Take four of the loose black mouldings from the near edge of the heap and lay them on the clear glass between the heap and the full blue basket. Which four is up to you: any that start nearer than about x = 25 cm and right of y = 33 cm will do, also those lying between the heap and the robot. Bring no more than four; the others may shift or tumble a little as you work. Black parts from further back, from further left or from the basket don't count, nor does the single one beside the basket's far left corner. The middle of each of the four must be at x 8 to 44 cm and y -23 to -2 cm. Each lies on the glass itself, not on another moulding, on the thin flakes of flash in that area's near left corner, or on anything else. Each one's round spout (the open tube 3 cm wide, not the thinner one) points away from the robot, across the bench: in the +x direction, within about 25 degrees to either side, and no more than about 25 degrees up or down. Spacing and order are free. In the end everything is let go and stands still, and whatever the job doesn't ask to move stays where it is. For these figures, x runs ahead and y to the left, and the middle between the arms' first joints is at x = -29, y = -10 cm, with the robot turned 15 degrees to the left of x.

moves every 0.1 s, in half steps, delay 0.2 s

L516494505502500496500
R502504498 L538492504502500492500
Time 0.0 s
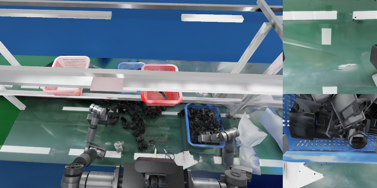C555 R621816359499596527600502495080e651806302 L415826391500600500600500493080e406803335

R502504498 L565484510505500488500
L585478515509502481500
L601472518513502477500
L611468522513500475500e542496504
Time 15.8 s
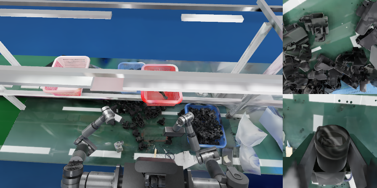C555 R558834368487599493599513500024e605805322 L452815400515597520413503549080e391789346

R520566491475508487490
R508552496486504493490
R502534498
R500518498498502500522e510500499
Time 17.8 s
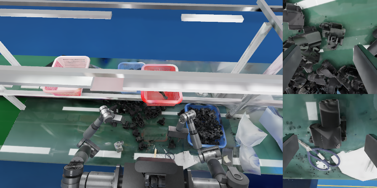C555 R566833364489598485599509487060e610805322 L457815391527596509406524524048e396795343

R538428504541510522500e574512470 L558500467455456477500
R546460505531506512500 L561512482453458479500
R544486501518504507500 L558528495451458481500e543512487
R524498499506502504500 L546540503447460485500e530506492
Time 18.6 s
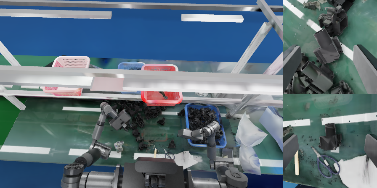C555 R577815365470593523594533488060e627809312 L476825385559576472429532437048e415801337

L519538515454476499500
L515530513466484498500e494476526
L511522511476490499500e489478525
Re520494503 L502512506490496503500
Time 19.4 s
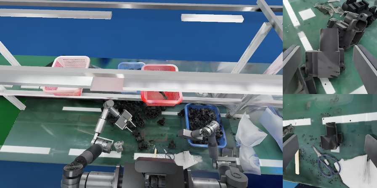C555 R577815365470593523594533488060e631808313 L483837388569558457448499415048e418795343

hold
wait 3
L514512491
L527526480
L538536472
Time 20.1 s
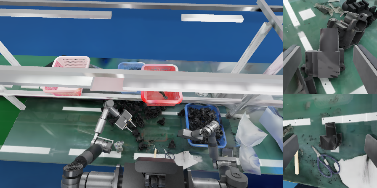C555 R577815365470593523594533488060e631808313 L483837388569558457448499415048e418796343

L546540467498500502500
L536532472
L525520481e493510488
L514510491500500500491e488504497
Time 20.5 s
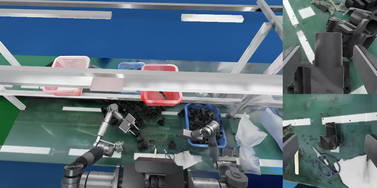C555 R577815365470593523594533488060e631808313 L490844383569559457448498415048e421800339

L500506496500500500491
hold
hold
hold
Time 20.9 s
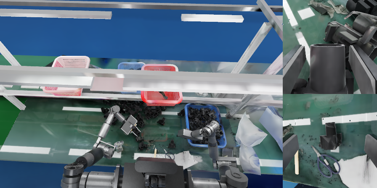C555 R577815365470593523594533488060e631808313 L493846381569558457448498415040e421801338

hold
L498500500500500500473
L500500500500500500473
L500500500500500500486
L500500500500500500486
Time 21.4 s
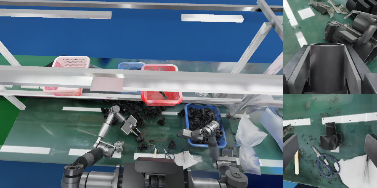C555 R577815365470593523594533488060e631808313 L493846381569558457448498415027e421801338

L500500500500500500486
L490490495
L479478489
L481458491
L488440495
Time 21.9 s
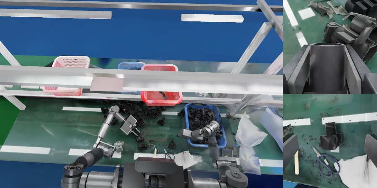C555 R577815365470593523594533488060e631808313 L492845381569558457448499415027e420801337

L496448500e484494507
L498462502e482494509
L496482500
L500496500
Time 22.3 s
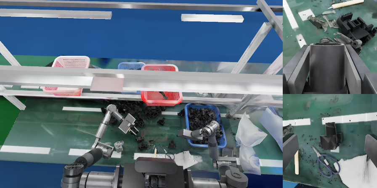C555 R577815365470593523594533488060e631808313 L490834380569558457448498414027e418802337

hold
hold
L514490505498492506490
L529482510497486512490
L549476515495474520490
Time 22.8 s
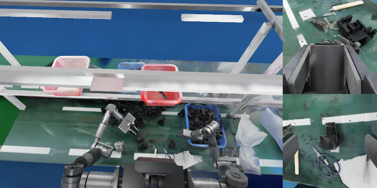C555 R577815365470593523594533488060e631808313 L490832380569559458450497414027e418802337

L565474518492460529490
L581480519494452528490e536504494
L589484523494446528490e536498498
L585494521494446528490
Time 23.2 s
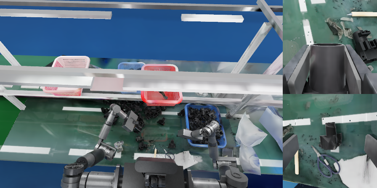C555 R577815365470593523594533488060e631808313 L500828385566570472476485404027e425802336

L591496523495444524490
L595498521495442520490e558490495
L597498518497440516490e552484501
L585516521501440514490
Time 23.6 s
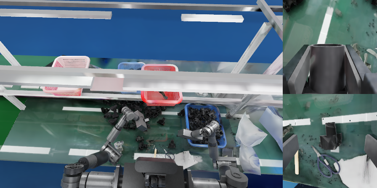C555 R577815365470593523594533488060e631808313 L519827391557582497526479406027e437801334

L587526517501440510490
L575544510500440508490e540490492
L559558509504444506490e514490507
L528568506504456504490
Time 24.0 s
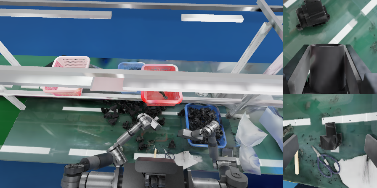C555 R577815365470593523594533488060e631808313 L537831397544587523570482431027e449799331

L514570501504468502490
L508556496502484502490e498506496
L502538496500496502490
L498518502500498500522
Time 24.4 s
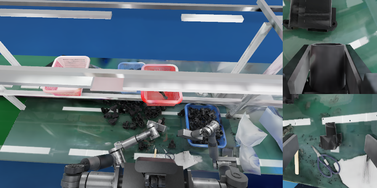C555 R577815365470593523594533488060e631808313 L543845398533587537588485456027e452800330

L500506500500500500522
L500502500500500500508
hold
hold
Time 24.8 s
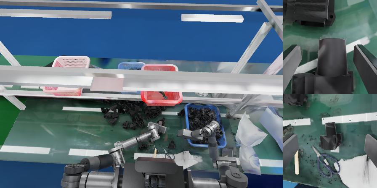C555 R577815365470593523594533488060e631808313 L544848398533586538589485456048e451800330

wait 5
L494482492
L485464485
L473440486496500504509
L463420486494502506509
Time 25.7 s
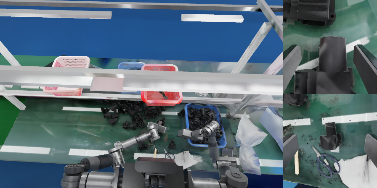C555 R577815365470593523594533488060e631808313 L542846397533586538589485457048e451800330

L456416501494502506500e485470547
L448426509490500509500e479460559
L425446522491500511500
L411464525490502509500
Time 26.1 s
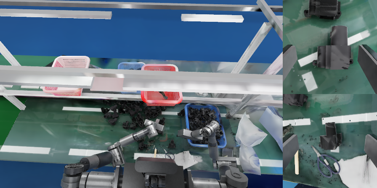C555 R577815365470593523594533488060e631808313 L533831394528590532589487457057e448797335

L393484524489500511500
L383494527489500513500e426482544
L379498527487500513500e418476545
L372498531487500515500
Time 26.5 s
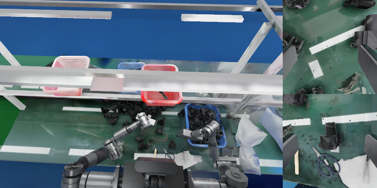C555 R577815365470593523594533488060e631808313 L513825398521595523590491457057e440792344

L375498529487500515500
L377498527487500513500
L383498525489500513500
L389498524489498513500
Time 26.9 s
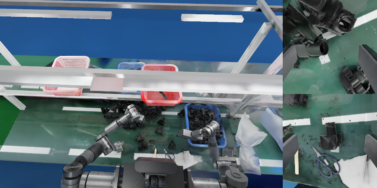C555 R577815365470593523594533488060e631808313 L487825403511599512590495456057e425788351

L415506519490498509500
L437514516494500506500
L464526508494500506500
L486534503
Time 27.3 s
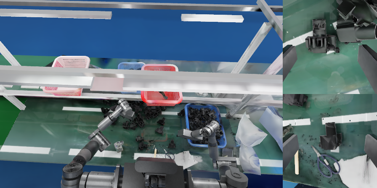C555 R577815365470593523594533488060e631808313 L467826407504600504590499457057e415785354

L498520500
L500506498
hold
hold
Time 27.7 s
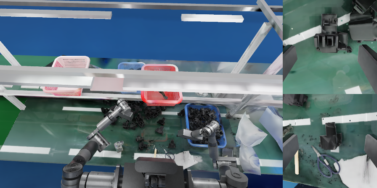C555 R577815365470593523594533488060e631808313 L464831407501600502590500457057e413786353

L498522496
L494544494
L494564492
L494576492
L496560492
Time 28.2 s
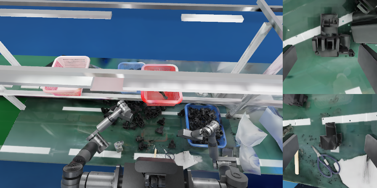C555 R577815365470593523594533488060e631808313 L464837407502600503590499457057e412788351

L498542494
L500520498500500498492
L500506498500500498492
hold
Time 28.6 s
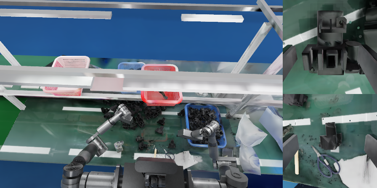C555 R577815365470593523594533488060e631808313 L463848406502600502590499457054e411792348

hold
hold
hold
L500500500500500500473
L500500500500500500473
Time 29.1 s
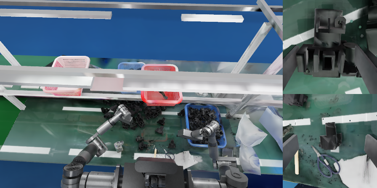C555 R577815365470593523594533488060e631808313 L463848406502600502590499457050e410792348

L500500500500500500485
L500500500500500500486
L500500500500500500486
L500484500
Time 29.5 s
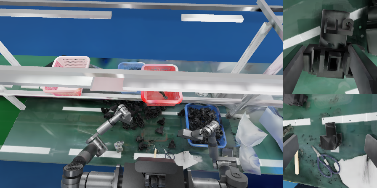C555 R577815365470593523594533488060e631808313 L463848406502600502590499457038e410792348

L500470500
L500454502
L500440502
L502448504
L502462504
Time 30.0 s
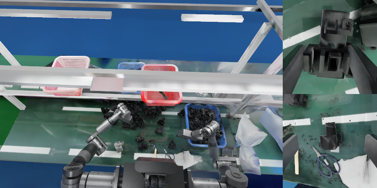C555 R577815365470593523594533488060e631808313 L462841406502600502590499457038e410790349

L500482502
L500494502
hold
hold
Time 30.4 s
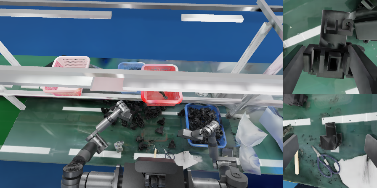C555 R577815365470593523594533488060e631808313 L462835406502600502590499457038e411788351

L514486493
L527470486500498498490
L553454477500496494490
L570444470500496492490
L586454463499496490490
